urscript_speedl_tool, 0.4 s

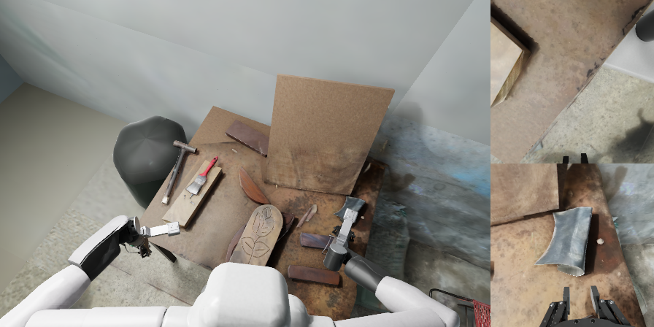R 451 1196 359, 45 68 58, 86 -15 -49, 27. L -356 1164 264, 0 100 0, 28 0 -96, 15. Camera 1260, 2 87 49, 100 -2 0

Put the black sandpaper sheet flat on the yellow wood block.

speedl(in_tool([0.009, 0.008, 0.018, -0.25, 0.10, 0.25]), a=5) # right
rq_move(162) # right
speedl(in_tool([0.000, 0.000, 0.000, 0.00, 0.00, 0.00]), a=5) # left
rq_move(199) # left
